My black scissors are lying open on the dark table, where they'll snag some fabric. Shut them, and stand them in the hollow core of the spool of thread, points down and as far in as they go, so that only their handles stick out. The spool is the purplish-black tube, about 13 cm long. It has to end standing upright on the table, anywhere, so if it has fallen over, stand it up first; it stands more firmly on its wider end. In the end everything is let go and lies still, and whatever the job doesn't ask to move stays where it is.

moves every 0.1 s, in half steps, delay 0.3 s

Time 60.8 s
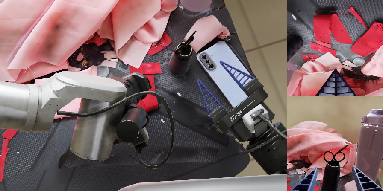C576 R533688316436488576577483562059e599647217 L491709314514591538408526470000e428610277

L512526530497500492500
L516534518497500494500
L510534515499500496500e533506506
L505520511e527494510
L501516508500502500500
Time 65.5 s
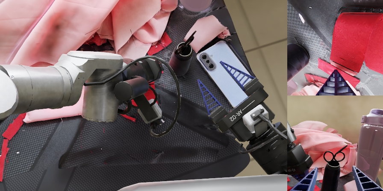C576 R533688316436488576577483562059e599647217 L503729326532590531415541468000e444616278

L500504498
L500500500
hold
hold
hold
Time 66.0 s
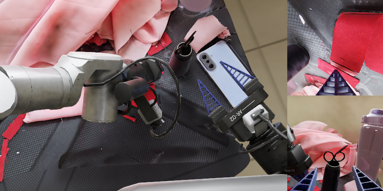C576 R533688316436488576577483562059e599647217 L503729326532590531415541468000e444617278

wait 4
L500496502
L499494504500502498500
L501490506503502496500
L499488508
L501490504501502496500
L503492510
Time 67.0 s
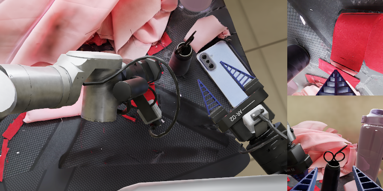C576 R533688316436488576577483562059e599647217 L503728326532590530414541469000e443616278

L500496512
L502496514502502498500
L504498515
L502498514
L504496515503502496500
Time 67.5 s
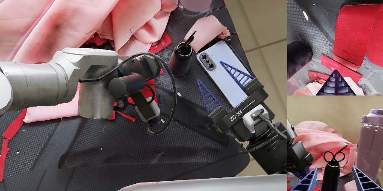C576 R533688316436488576577483562059e599647217 L503727327535589530415543470000e443615279

L502498514
L500500514e518490504
L504498515e518492504
L502494516502502498500
L502496512
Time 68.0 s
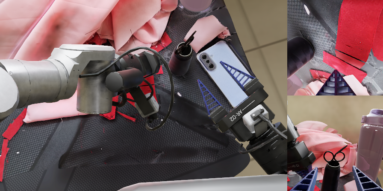C576 R533688316436488576577483562059e599647217 L504727329537588531415545472000e444615279

L501502510
L503506508
L501508506
L499504506
L499504504
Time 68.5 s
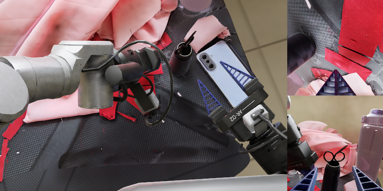C576 R533688316436488576577483562059e599647217 L504727332537587531415546473000e447614279

L501506504
L502506502
L502506502
L500500500500500500500
L500500500
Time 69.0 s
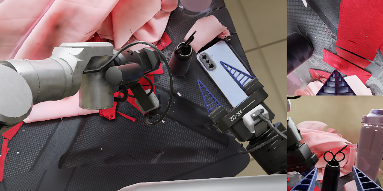C576 R533688316436488576577483562059e599647217 L504729333538587532416546473000e448616278

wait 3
L498500498
L497500494
L495500489
L496502487
L497502490
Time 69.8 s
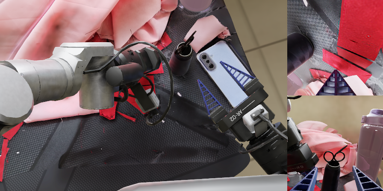C576 R533688316436488576577483562059e599647217 L504729333538587532415546473000e447616278

L497502490e498494502
L498502488e498494502
L496502487
L497500490
L499502494
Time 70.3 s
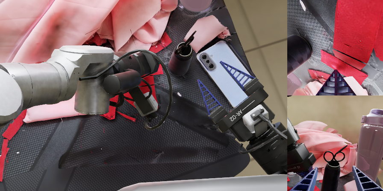C576 R533688316436488576577483562059e599647217 L503729331538587532416547473000e445617278

hold
hold
L500500498
L500500500
hold
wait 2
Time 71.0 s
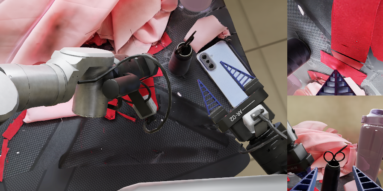C576 R533688316436488576577483562059e599647217 L503729329538587532416546473000e443617278

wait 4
L499500496
L497500492
L497500492
L497500492
L495500491
L495500491
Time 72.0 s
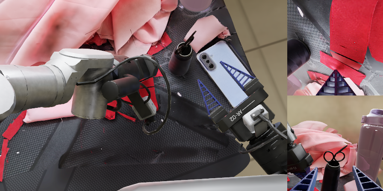C576 R533688316436488576577483562059e599647217 L503729329538587532415546473000e442617278

L499500496
hold
hold
hold
hold
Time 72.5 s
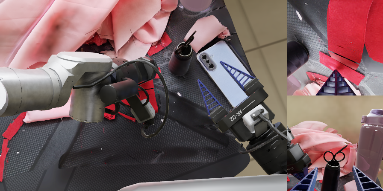C576 R533688316436488576577483562059e599647217 L502729327538587532415546473000e440617277

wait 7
L494476497
L489452494
L485438494502500500514
L485440488502500502506
L465446471506496515509
L449448459511492526506
L454454452511494526517
L459458456509496521513
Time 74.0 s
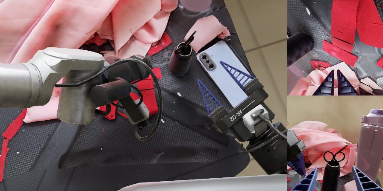C576 R533688316436488576577483562059e599647217 L496718324533588533414543472007e432609278

L464466465508496517507e477502491
L462468467508494519513e477512489
L459466460507492521512
L464468465508494517506
L462466469508496519513
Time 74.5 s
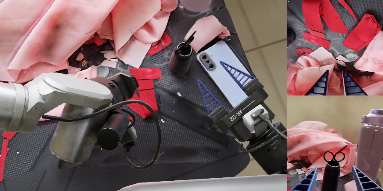C576 R533688316436488576577483562059e599647217 L483708314511590542409526469027e425605277

L458466466507494521512e491518493
L466470467508496517506e489528489
L481484479503496508500
L484484486503496506512
L481482487505496509512
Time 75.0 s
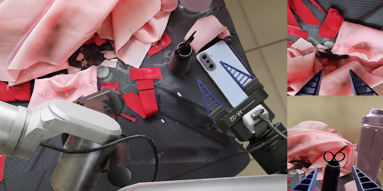C576 R533688316436488576577483562059e599647217 L472699304491587549407510464047e424607276

L484484486505498509507
L485486490505498507500e499514496
L489490492503500506500e497514494
L493492491
L497492496502500502500
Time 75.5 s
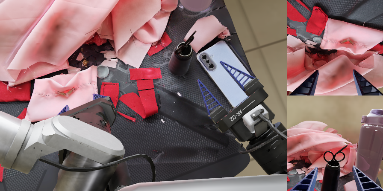C576 R533688316436488576577483562059e599647217 L466696300482584551408504461059e424609276

L494492497502498502500
L494494497501498504500
L495494495
L495494495502500502500
L494496499
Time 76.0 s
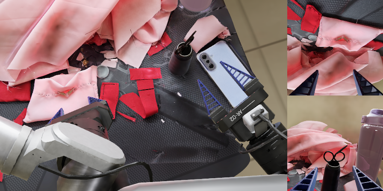C576 R533688316436488576577483562059e599647217 L464694298478583552408501460060e424611275

hold
hold
hold
hold
hold
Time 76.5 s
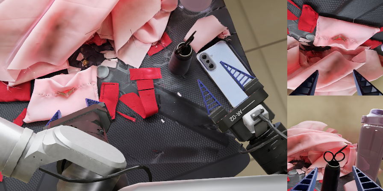C576 R533688316436488576577483562059e599647217 L463693297477582552408500460060e424611275

hold
hold
hold
hold
hold
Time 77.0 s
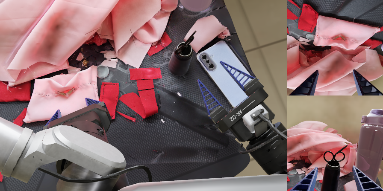C576 R533688316436488576577483562059e599647217 L463693297477582552408500460060e424611275

hold
hold
hold
hold
hold
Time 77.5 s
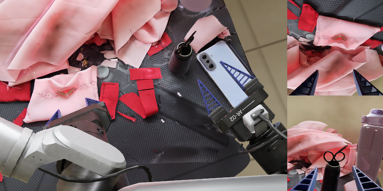C576 R533688316436488576577483562059e599647217 L463693297477582552408500460060e424611275

done
